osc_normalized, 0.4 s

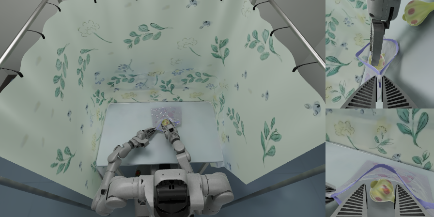R 563 -22 61, 87 23 -43, 32 -94 13, 62. L 521 74 50, 66 -69 -29, -52 -13 -85, 11. Camera -156 47 1321, 57 -3 -82, -4 -100 1

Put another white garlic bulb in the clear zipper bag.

[-0.327, -0.053, 0.160, 0.000, 0.000, 0.000, -0.04, 0.000, 0.000, 0.000, 0.000, 0.000, 0.000, 1.00]
